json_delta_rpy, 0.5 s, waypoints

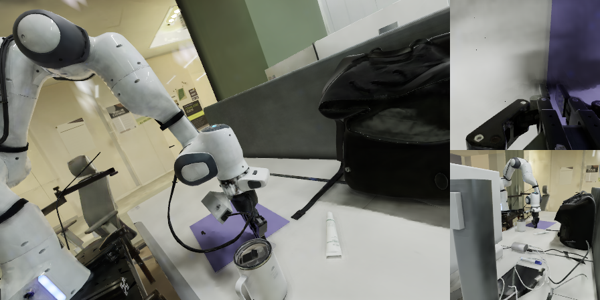R 478 -190 14, 2 5 -100, 21 98 5, 16. Camera 197 -704 415, 48 85 -21, 76 -52 -38

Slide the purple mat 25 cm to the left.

{"arm": {"position": {"x": -15.3, "y": 43.5, "z": -3.9}, "rotation": {"roll": 0.8, "pitch": 1.7, "yaw": -0.1}, "grip": 0.19}}
